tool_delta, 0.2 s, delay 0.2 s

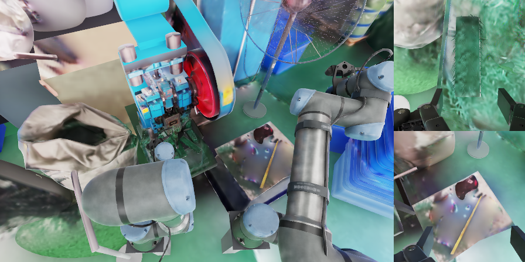R 470 605 545, 0 87 49, 100 0 1, 87. L -176 1009 484, -19 94 28, 84 1 54, 65. Camera 1089, 1 82 57, 100 -1 0

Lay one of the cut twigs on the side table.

R500500500 L496501546500500501501
